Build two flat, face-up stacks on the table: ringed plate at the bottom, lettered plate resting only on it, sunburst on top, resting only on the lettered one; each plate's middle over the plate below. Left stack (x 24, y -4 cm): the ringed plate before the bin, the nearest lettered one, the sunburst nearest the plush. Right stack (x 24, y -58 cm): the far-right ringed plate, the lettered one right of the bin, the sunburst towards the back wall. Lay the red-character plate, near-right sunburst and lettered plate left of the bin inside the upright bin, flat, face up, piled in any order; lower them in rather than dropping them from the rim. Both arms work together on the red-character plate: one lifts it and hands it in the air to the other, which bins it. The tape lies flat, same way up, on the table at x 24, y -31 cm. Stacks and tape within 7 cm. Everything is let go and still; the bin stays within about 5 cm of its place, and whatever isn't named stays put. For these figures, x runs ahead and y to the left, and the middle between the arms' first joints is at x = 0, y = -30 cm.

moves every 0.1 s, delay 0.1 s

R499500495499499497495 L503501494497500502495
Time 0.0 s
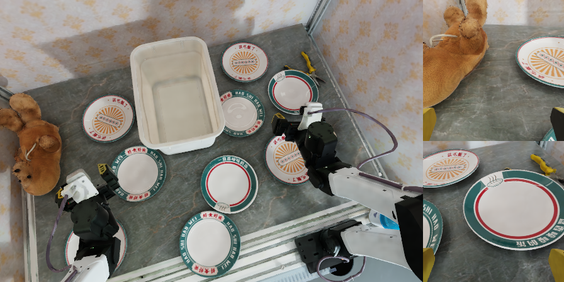C573 R570672326493546589600508504095 L411666276441531575580510559094

R497501490499499493495 L507502488494500504495
R495501480496498486489 L512504475487500508487
R494499472495497480491 L517502466482500511489
R496497467494496475486 L519501459478500513484
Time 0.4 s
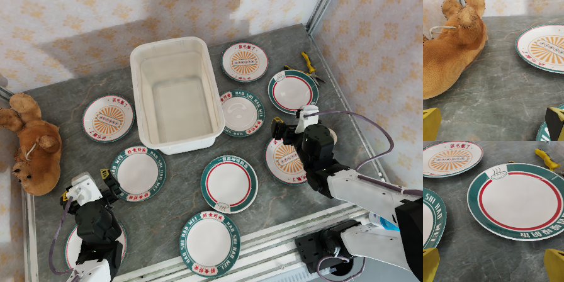C573 R567673321493549587600500508082 L416667271442535573581518556080

R500499465492497473490 L517506455474499514489
R502504462489497471486 L515513450469499514485
R503507460488497470491 L513518447467499514490
R508507471491500476495 L505515458474498511494
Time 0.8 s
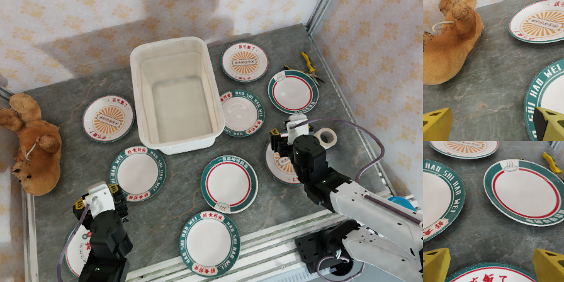C573 R563671312496553584597482516067 L424667262441543569581534548064

R508504472491500476491 L504510459476497511490
R507501471491499476491 L507505459477497511491
R504495477494499481495 L507497469484498509495
R503490478495498481492 L506494467484497509492
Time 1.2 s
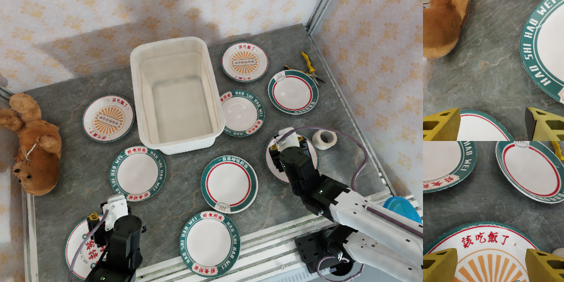C573 R562675302504562579590464524056 L429673251440555558579552532053

R503490475494498479492 L506496461482497511492
R502490479496498481500 L506494467485498509495
R503490476495498480494 L505496463483498511494
R505491473495499479494 L504497457481498513494
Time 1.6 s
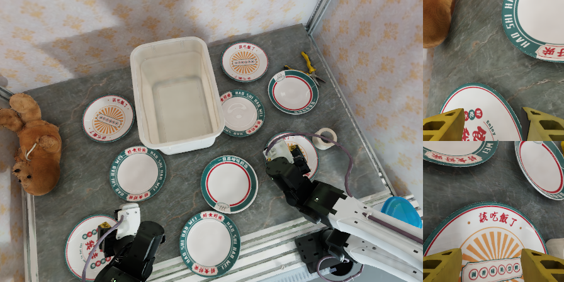C573 R560675294510566574579450534046 L435674242439562549577560520043

R504490478497500482500 L503495465484498512500
R505492475496499480495 L502494463484498513500
R507495472495499477495 L503494459482498513500
R507495477496499480500 L503494466484500511500
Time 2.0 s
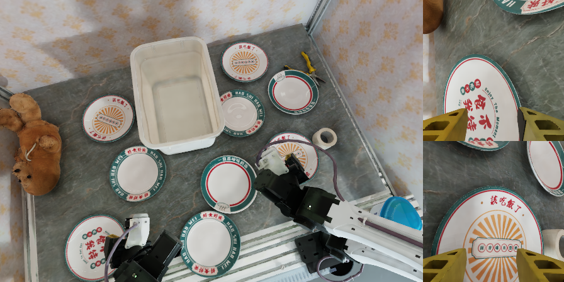C573 R557674285515569571568441543039 L441675233436565540572569504040

R507494476496499480500 L502494463483499510500
R509494476497499479500 L501494462482499510500
R507494478498498480500 L503494465482500510500
R508494479498498481500 L500492470484499508495
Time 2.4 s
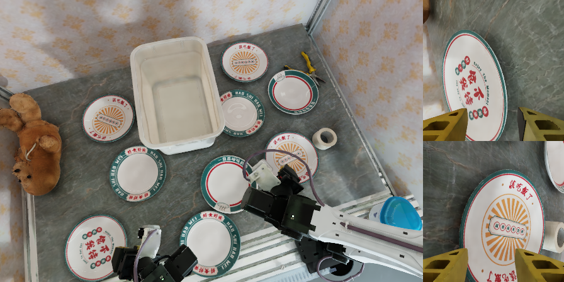C573 R554675277521571568555434551039 L446677224434568533569572489040

R510492483498499482500 L497490474487498507495
R508491484498498483500 L496490477488499507500
R507491486498498484500 L495490479488500508500
R509492490499499487500 L493489484491499508500
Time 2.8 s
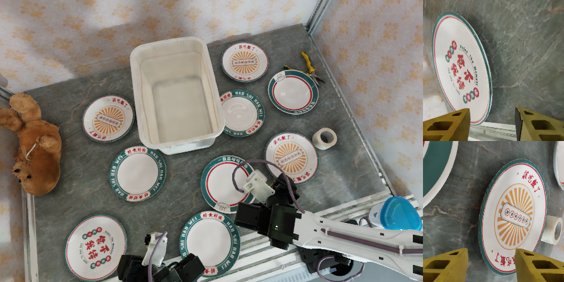C573 R554676271527570566546430555039 L448678219435571526569570482036

R509493491498499488500 L492488489493499508500
R509493492498499489500 L491487492495499508500
R507494491497498489500 L491486493496500508500
R506494490497498489500 L490486494497500508500
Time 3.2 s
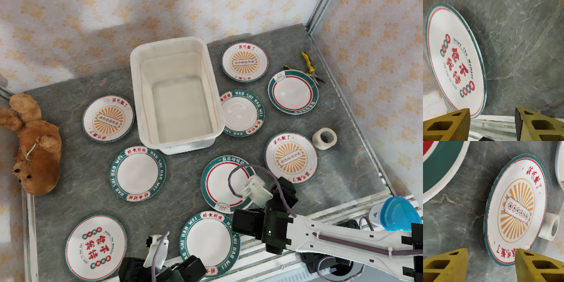C573 R554676269529570565541429557039 L448679217435572524569570480036

R506494490496498489500 L490486494497500508500
R507493492497499490500 L490487494497500507500
R508493495498500491500 L490489495497500507500
R509492497500500492500 L491492496497500506500
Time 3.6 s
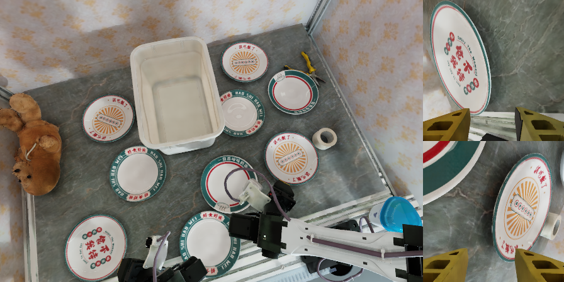C573 R553677267531571563537430560039 L448676217433570523567571480036

R509492498500500492500 L493494497498500504500
R509492498500500493500 L496497498499500503500
R508492499500500493500 L498498499
R508493499501499493500
